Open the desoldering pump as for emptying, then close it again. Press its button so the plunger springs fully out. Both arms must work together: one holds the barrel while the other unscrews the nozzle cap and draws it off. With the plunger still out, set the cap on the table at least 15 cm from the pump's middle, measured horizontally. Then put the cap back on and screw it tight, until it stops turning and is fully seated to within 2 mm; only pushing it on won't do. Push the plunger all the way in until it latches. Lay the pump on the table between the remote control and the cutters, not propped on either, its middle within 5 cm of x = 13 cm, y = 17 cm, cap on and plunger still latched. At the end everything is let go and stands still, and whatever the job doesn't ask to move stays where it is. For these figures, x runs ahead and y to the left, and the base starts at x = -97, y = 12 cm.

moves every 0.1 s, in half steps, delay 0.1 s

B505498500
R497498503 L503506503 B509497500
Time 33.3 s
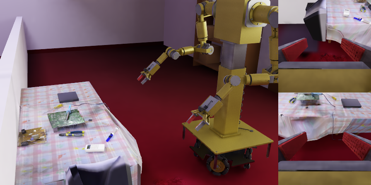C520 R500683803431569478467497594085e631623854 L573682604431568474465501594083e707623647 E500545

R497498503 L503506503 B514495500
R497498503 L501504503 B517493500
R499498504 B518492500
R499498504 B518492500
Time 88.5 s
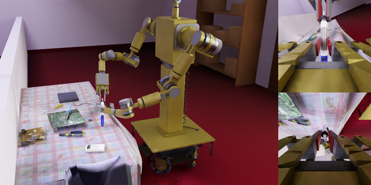C520 R438686711507570429597511521019e473638836 L440697700447526581583536543018e552645652 E500545

R501504498
R501504498
hold
hold
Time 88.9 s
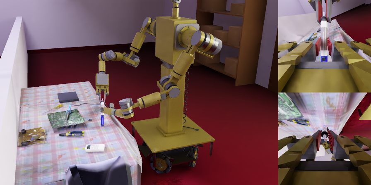C520 R438687711507570429597511521019e473638836 L440697700447526581583536543018e552645652 E500545

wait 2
R500502500502522477500
R501502498503546452500
R501500496503554446500
R501500498505554446500
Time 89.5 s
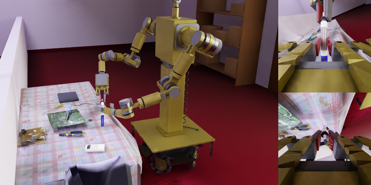C520 R438687711507570429599489499019e476639833 L440697700447526581583536543018e552645652 E500545

R501500496504546455500
R501502496503536463500
R501502496502534465500e501500498
R501500496502534465500e497500503
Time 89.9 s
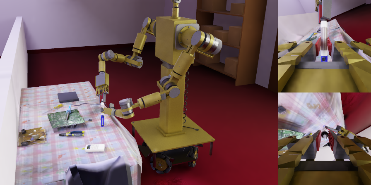C520 R438687710507570429584458466019e480642829 L439697699447526581583536543018e552645652 E500545

R500502500504534465500
R501500498502534465500
R501500496502534465500
R501502496502536465500e499500502
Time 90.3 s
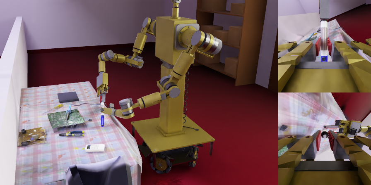C520 R439687710507570429558439446019e481642828 L440697699447526581583536543018e552645652 E500545

R501500496504552448500e503502499
R500500500506566432500
R501498498505572427500
R501498496505572427500e514504484
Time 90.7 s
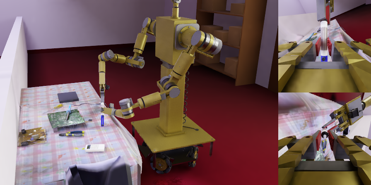C520 R439688710506570429500429430019e484643825 L440697700447526581583536543018e552645652 E500545

R501498496506572426500e505500491
R500500500507570428500
R499498497505572427500
R499498496506574426500e513500481
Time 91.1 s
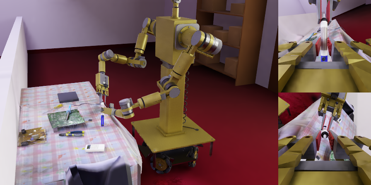C520 R438687710506571430429453447020e488643821 L439697700447526581583536543018e552645652 E500545

R501498496503542456500e497500501
R499502502501508492500
hold
hold
